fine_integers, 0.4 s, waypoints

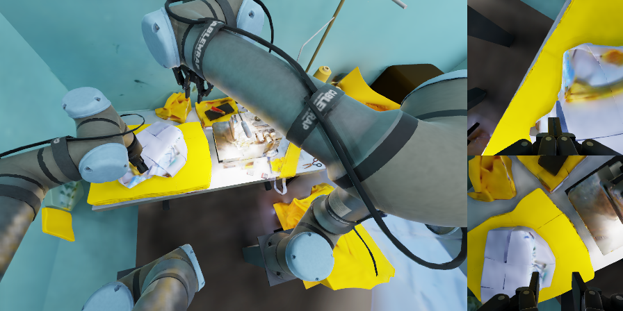R 537 -3 329, -3 14 -99, -54 -83 -10, 40. L 384 210 161, -1 0 -100, 87 50 0, 0. Camera 69 4 740, 46 -19 -86, -22 -97 10
53697,-337,32882,-28901,8455,1007,4007,38387,20951,16083,-15714,-27139,8,0

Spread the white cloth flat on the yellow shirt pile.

52483,-2710,33989,-29168,7878,276,4675,37478,19997,15148,-15946,-27008,2,3
